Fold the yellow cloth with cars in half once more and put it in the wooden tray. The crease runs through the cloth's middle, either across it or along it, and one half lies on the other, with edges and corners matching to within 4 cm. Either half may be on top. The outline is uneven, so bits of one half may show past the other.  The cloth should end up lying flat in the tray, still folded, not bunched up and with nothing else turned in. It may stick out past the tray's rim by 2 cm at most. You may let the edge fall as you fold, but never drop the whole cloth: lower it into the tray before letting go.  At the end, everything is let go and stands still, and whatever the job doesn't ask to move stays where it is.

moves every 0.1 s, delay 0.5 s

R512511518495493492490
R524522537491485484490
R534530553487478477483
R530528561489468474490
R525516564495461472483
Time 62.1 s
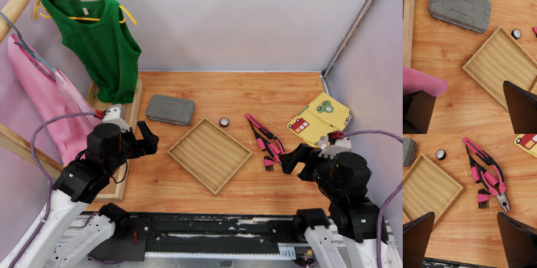C559 R565661324482544588594535501089 L450656339519548586595469497088

R531506568501462471489
R538504570502464470483
R541509570500466470490
R543516567496467469483
R545519564494468468489
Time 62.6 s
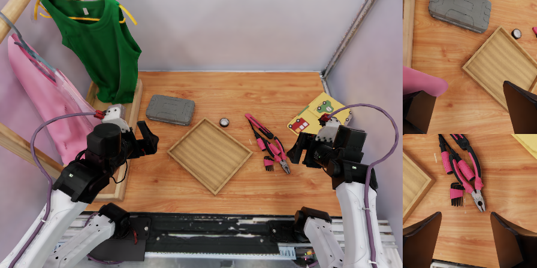C559 R576678336481571568597522504069 L450656339519548586595469497088

R533510543497476476493
R520501521499484484500
R507494502501491491500
R503489499502494494500
R501488500502496496500
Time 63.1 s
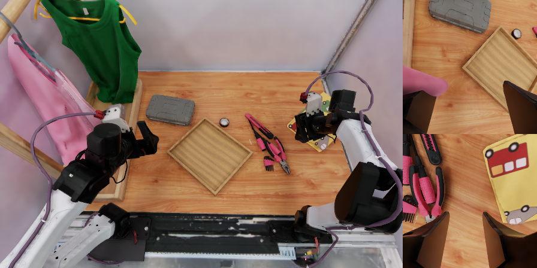C559 R589688361479584551591497542044 L450656339519548586595469497088

R500488500502497497500
R500488501502498498500
R500488502502499498500
R501490502
R500494501
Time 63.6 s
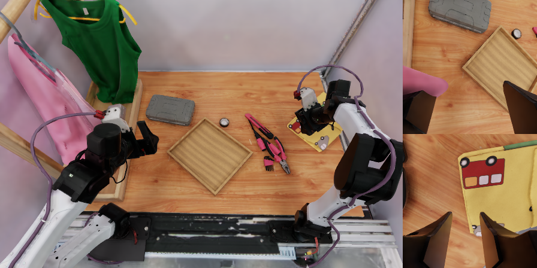C559 R595692369484588545582486556040 L450656339519548586595469497088

hold
R500502499
R500502500
R500502500
R500502500
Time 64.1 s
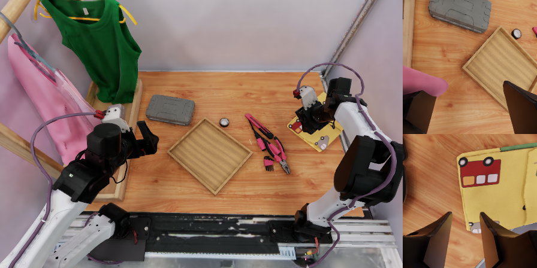C559 R596689370486588546580483558040 L450656339519548586595469497088

R500502500
R500502500
R500502500
R500502500
hold
R491519515502500502500
R483535529504500504500
R479547535505500505500
R480555532504500507500
R488548521504501506500
R494536515505501505500
R496527510505501504500
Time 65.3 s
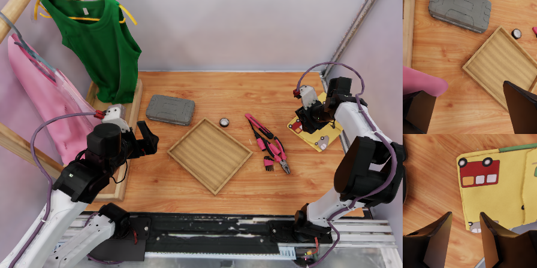C559 R595689371485587547580482558040 L450656339519548586595469497088

R496525507504500503500
R496521504502500503466
R495517501501500503466
R495512500500500503476
R495511499500500503500
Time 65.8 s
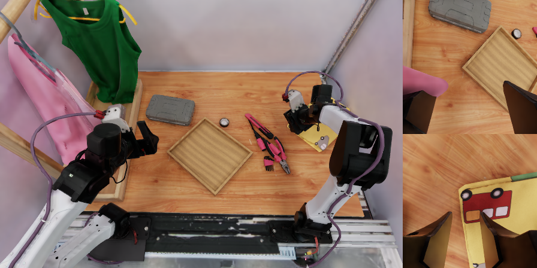C559 R590705379483585549580483557040 L450656339519548586595469497088

R495511498499499503500
R495511498499499503500
R495511497499499503500
R495510496498499503500
R496508496498500503500
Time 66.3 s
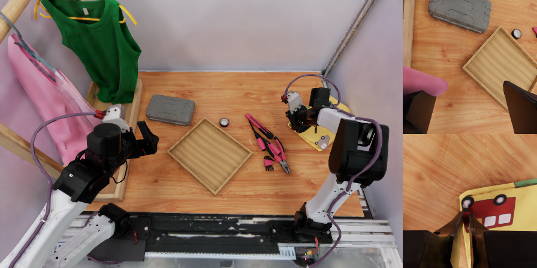C559 R590708381483584552581481556010 L450656339519548586595469497088

R497507495497500502500
R497506495497500502500
R498506494497500502500
R498505494497500502500
R498505495497500501500
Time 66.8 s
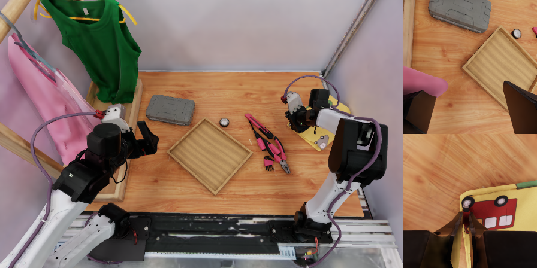C559 R590709381482583554581481556010 L450656339519548586595469497088

R498505494497500501500
R498505495
R498505495
R498505495
R498505495
R498504495
R498505495
R499504495
R499500495
R500496496497500501500
R502486498497500501500
R504475500497500502500
R506460503
R510445508
R516425516505501499500
R519411519508501499500
